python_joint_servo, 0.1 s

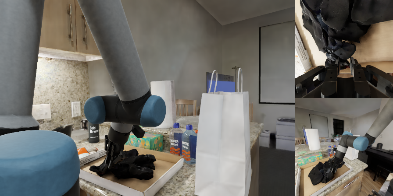R joints -176 -81 142 -153 -65 15, 346 263 87, 0 43 -90, -19 -89 -42, 20. Camera -86 -268 366, 78 62 -6, 62 -78 -3
arm.servo_j([-3.076, -1.407, 2.483, -2.675, -1.131, 0.265])
arm.gripper.move(0.020)

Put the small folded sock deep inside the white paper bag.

arm.servo_j([-3.096, -1.511, 2.449, -2.534, -1.133, 0.282])
arm.gripper.move(0.000)
